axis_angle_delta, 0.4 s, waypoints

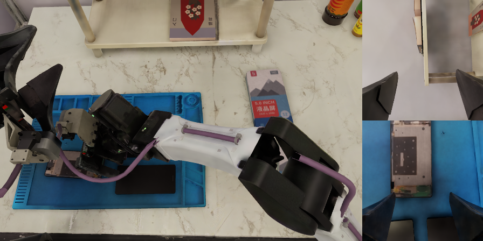R 241 236 36, 2 78 -63, 100 -4 -1, 82. L 286 238 347, 66 -75 -1, 0 1 -100, 86. Camera 1 1 701, 45 6 -89, 3 -100 -5

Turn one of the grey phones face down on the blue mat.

right position: 4.3 -13.8 3.4; rotation: -0.43 -0.25 0.87 5.8; gripper: 8.2
left position: 0.0 0.0 0.0; gripper: 8.6
